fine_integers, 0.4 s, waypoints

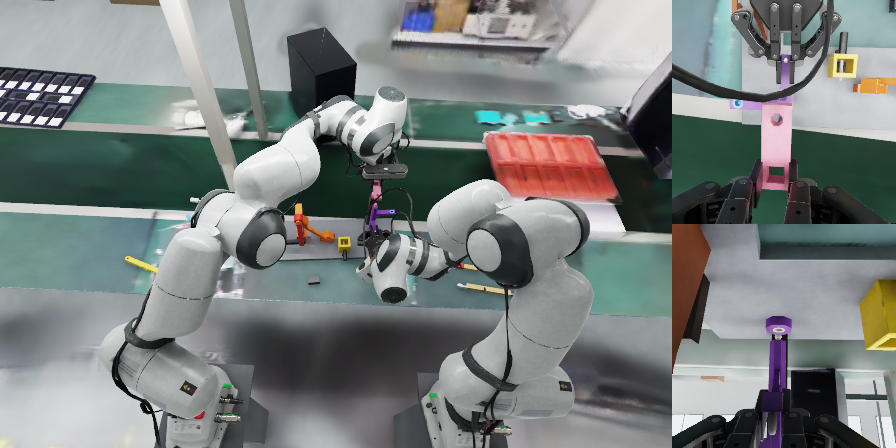R 526 -125 109, 87 8 -49, -9 100 -1, 15. L 612 -118 250, 0 -1 -100, -9 100 -1, 24. Camera -132 6 1185, 53 0 -85, 4 -100 2
52557,-12513,10920,-1019,20831,525,1512,61201,-11840,24971,1379,-31376,151,2381

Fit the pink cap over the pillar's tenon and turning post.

52555,-12495,9856,-955,20848,549,0,61201,-11820,24973,1366,-31391,130,15
